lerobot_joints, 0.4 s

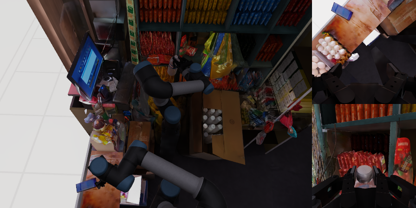R joints -329 -108 132 -25 2 182, -9 -688 656, 49 -87 0, -87 -49 -2, 30. L joints -203 -116 115 -90 -90 17, 337 237 658, 2 -1 -100, -65 -76 -1, 85. Camera 77 434 1805, 3 -51 -86, -100 -7 0
{"right_j1.pos": -328.9, "right_j2.pos": -107.5, "right_j3.pos": 131.9, "right_j4.pos": -25.4, "right_j5.pos": 1.8, "right_j6.pos": 182.5, "right_grip.pos": 36, "left_j1.pos": -203.5, "left_j2.pos": -116.0, "left_j3.pos": 115.0, "left_j4.pos": -90.2, "left_j5.pos": -90.2, "left_j6.pos": 17.1, "left_grip.pos": 100}

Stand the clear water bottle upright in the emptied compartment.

{"right_j1.pos": -329.8, "right_j2.pos": -108.5, "right_j3.pos": 129.3, "right_j4.pos": -13.7, "right_j5.pos": 17.9, "right_j6.pos": 172.1, "right_grip.pos": 0, "left_j1.pos": -203.5, "left_j2.pos": -116.0, "left_j3.pos": 115.0, "left_j4.pos": -90.2, "left_j5.pos": -90.2, "left_j6.pos": 17.1, "left_grip.pos": 100}
